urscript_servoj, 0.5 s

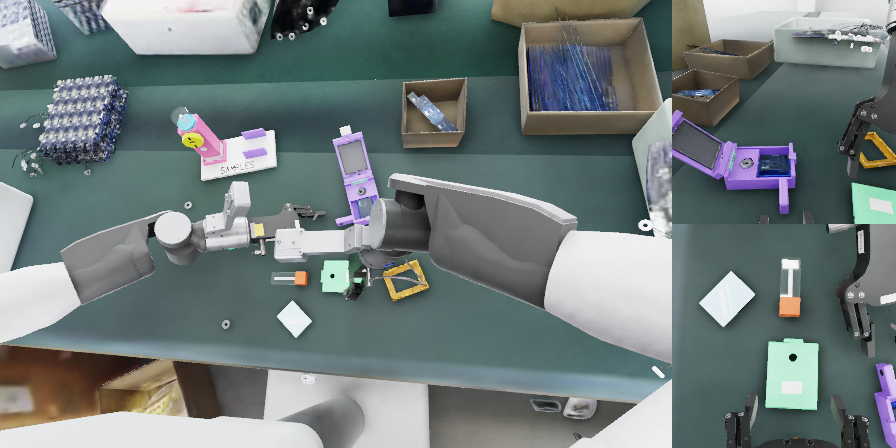R joints 81 56 -112 -115 42 37 30, 305 -93 60, 0 38 -93, 100 0 0, 70. L joints -45 42 90 -83 -47 -10 -21, 402 -23 31, 24 -88 -41, -96 -27 0, 34. Camera 152 -204 737, 33 19 -92, 6 -98 -18
servoj([1.4116, 0.9710, -1.9495, -2.0087, 0.7304, 0.6443, 0.5211]) # right
rq_move(2) # right
servoj([-0.7788, 0.7259, 1.5673, -1.4417, -0.8206, -0.1806, -0.3742]) # left
rq_move(134) # left

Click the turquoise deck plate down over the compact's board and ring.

rq_move(0) # right
servoj([-0.7786, 0.6749, 1.5687, -1.4074, -0.8154, -0.1724, -0.3576]) # left
rq_move(145) # left
